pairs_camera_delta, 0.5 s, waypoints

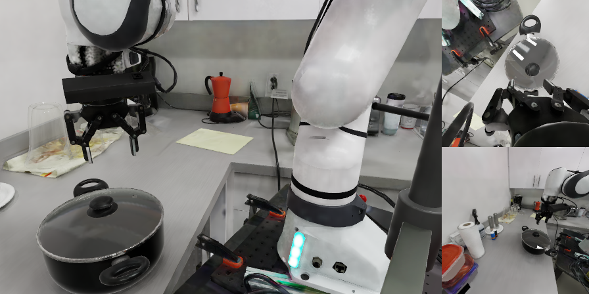R -211 20 599, -1 91 42, -90 17 -39, 76. Camera 491, 0 -92 -38

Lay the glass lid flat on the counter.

position x=-28 y=+38 z=-3 rotation rx=-2.4 ry=-5.6 rz=-3.0 grip=+1
